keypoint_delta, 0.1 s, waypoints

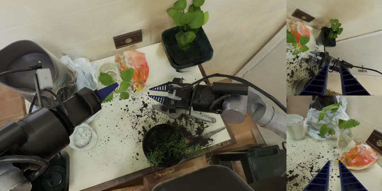R 28 720 258, -92 33 22, 16 -20 97, 22. L -74 465 180, 56 43 71, 54 -84 8, 27. Camera 840, 0 95 32, 100 0 0

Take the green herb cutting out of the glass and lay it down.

R475516518493472523496465511 L500499500499501500500501500
